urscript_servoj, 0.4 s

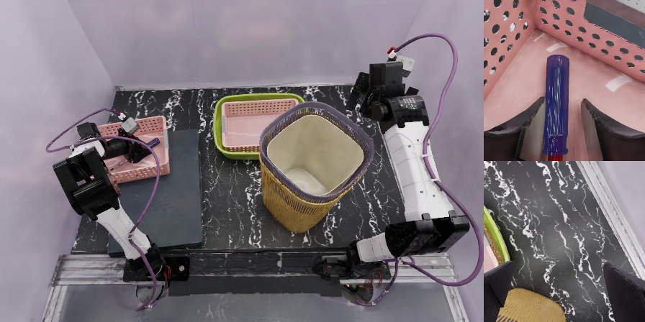R joints 5 82 97 -56 25 21, 363 -332 315, 72 -37 -59, -45 -89 0, 92. L joints 30 110 71 -30 62 66, 407 381 73, 58 -69 -44, -76 -65 1, 38. Camera -181 25 951, 51 1 -86, -1 -100 -2
servoj([0.0863, 1.4349, 1.6867, -0.9715, 0.4401, 0.3600]) # right
rq_move(1) # right
servoj([0.5155, 1.9241, 1.2387, -0.5236, 1.0746, 1.1492]) # left
rq_move(151) # left

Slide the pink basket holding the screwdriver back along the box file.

servoj([0.4669, 1.6940, 1.3388, -0.5673, 0.9308, 0.8328]) # left
rq_move(149) # left
